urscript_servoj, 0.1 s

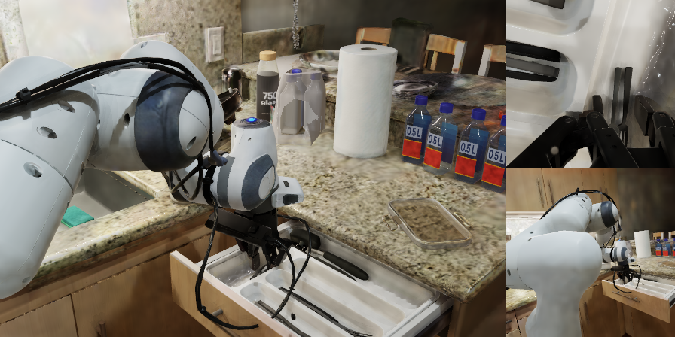R joints 26 55 -4 -80 3 144 15, 699 293 -95, 14 3 -99, -15 99 1, 32. Camera -6 -350 553, 66 63 -40, 69 -72 0
servoj([0.4621, 0.9674, -0.0752, -1.3982, 0.0495, 2.5059, 0.2610])
rq_move(157)

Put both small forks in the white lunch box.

servoj([0.4616, 0.9966, -0.0760, -1.3583, 0.0486, 2.4973, 0.2613])
